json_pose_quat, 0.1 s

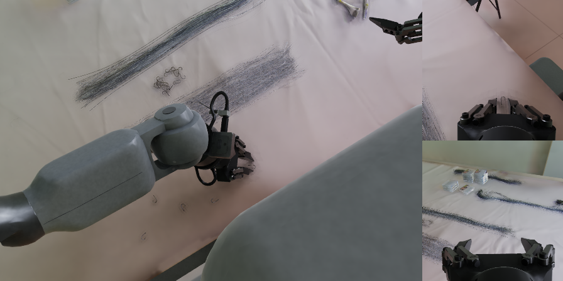R 299 -454 226, 76 29 -58, 37 -93 1, 89. L 191 -124 11, -30 -41 -86, -80 60 -1, 21. Camera 116 17 1091, 15 -9 -98, -52 -85 0
{"right": {"position": [0.299, -0.454, 0.226], "rotation": [0.080, -0.873, -0.168, -0.451], "gripper": 0.089}, "left": {"position": [0.191, -0.124, 0.011], "rotation": [0.231, 0.430, -0.865, 0.121], "gripper": 0.021}}

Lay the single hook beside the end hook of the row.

{"left": {"position": [0.189, -0.124, 0.008], "rotation": [0.229, 0.431, -0.865, 0.117], "gripper": 0.005}}
